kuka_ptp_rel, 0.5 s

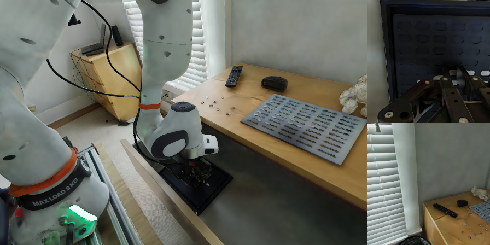R joints -4 51 -2 -147 -1 198 -11, 340 -38 -205, -1 -1 -100, -11 99 -1, 17. Camera 121 -403 407, 40 69 -60, 79 -60 -16

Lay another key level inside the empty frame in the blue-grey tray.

PTP_REL {A1 0.00, A2 -0.03, A3 0.11, A4 -0.04, A5 0.24, A6 0.12, A7 -0.14}
GRIP(17.2)
